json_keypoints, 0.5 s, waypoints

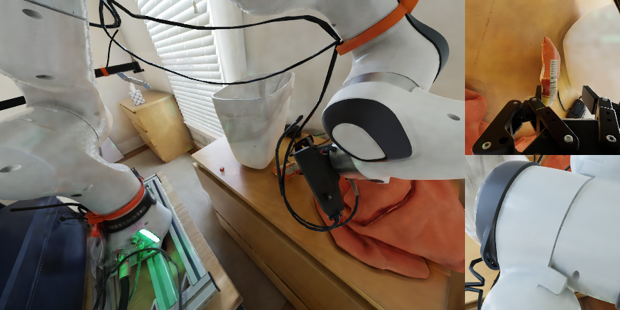R 462 -197 79, 17 73 -67, 9 66 74, 61. Camera 120 -393 430, 40 68 -61, 79 -60 -16
{"arm": {"points": [441.6, -283.9, 159.3, 458.9, -223.7, 49.3, 465.9, -170.1, 109.4]}}

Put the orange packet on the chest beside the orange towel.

{"arm": {"points": [438.8, -306.2, 214.1, 452.9, -254.6, 93.8, 461.1, -182.6, 174.7]}}
